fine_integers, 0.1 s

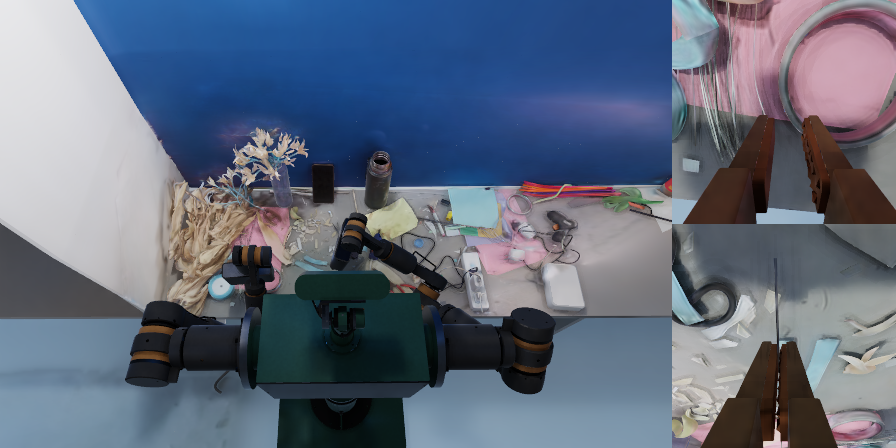R 364 9 65, 5 21 -98, -97 25 0, 1. L 285 277 51, 12 3 -99, 9 -100 -2, 12. Camera -186 5 1266, 49 1 -87, 0 -100 -1
36400,892,6481,-18136,23461,1937,60,28505,27748,5144,-31057,-1376,-1918,1240

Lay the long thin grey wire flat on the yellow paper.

36400,892,6482,-18131,23471,1958,0,27117,28682,4741,-31024,-852,-1487,1197
